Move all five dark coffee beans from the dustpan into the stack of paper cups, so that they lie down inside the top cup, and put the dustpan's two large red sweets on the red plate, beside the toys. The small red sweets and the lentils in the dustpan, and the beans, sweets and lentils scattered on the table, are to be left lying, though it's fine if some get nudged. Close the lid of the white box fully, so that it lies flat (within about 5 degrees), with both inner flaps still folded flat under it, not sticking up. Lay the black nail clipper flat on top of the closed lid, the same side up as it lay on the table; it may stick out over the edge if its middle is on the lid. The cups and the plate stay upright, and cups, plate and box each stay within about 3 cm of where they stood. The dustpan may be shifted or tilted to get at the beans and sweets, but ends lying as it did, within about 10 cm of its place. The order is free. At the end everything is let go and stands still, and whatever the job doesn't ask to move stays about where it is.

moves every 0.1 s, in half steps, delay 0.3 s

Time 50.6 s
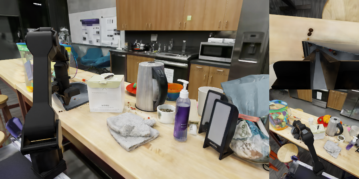C519 R415589445500600501422499563006

R499496502
R499496502
hold
hold
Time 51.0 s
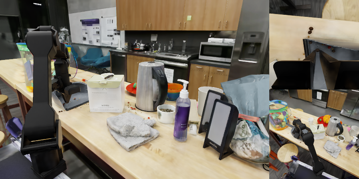C519 R416587445500600501422499563006

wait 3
R504514501503498503494
R510528503508498509494
R508530502504500507494
R502520501
R498510499500500500514
R501504496500500500511
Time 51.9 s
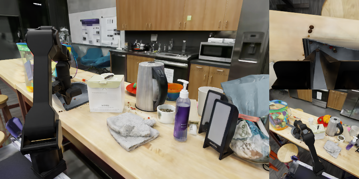C519 R417591446496600506422493562006

R500502500500500500509
hold
hold
hold
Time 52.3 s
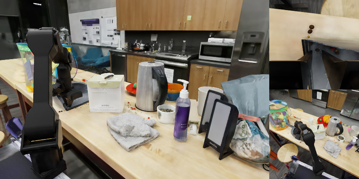C519 R416592446496600505422494562018

hold
R499502498
R497506495
R497508495
R498504499
R499504498500500500485
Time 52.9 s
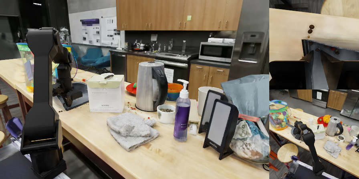C519 R416593445496600505422494562015

R499504498500500500485
R501504496498500499494
R501502498498500499494
R501504498500500500494
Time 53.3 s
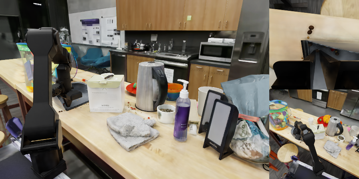C519 R416593445496600506422493562006

R500492500
R502480501
R503470503
R504460507
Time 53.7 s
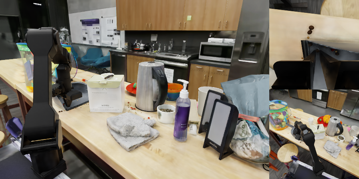C519 R416593445496600506422493562006

R503474505
R501488504
R499496502
hold
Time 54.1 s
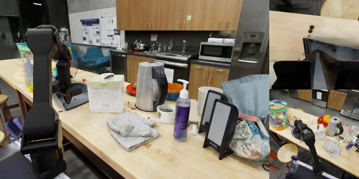C519 R417588445496600505422494562006

hold
R499496502
hold
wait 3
R504474507500504500494
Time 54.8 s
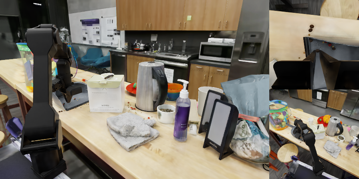C519 R417587446496600506422493562006

R507446512502510501494
R516442536509538505494
R526454554512564508494
R532464568519580514494
R535470571520584516494
R538472570519586520494
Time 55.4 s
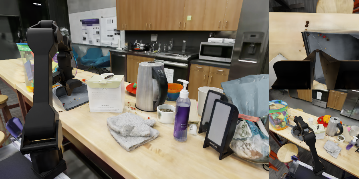C519 R419577453495599512439488578006

R542470571520586525494
R545472568519586527494
R547474566521584529494
R550476565522582532494
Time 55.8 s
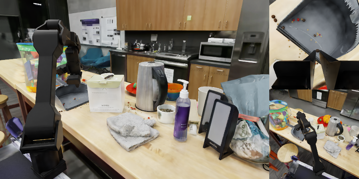C519 R426571467495596529495471596006

R552478564521582535494
R555478560522580538494
R556480558523580540494
R558482557525576543494
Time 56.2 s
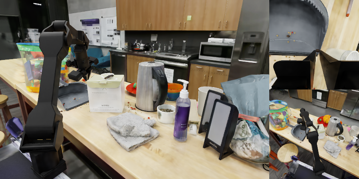C519 R436566482498589545554463576006

R561482554524576545494
R562482550526570545494
R561482547526566545494
R546506549519546535494
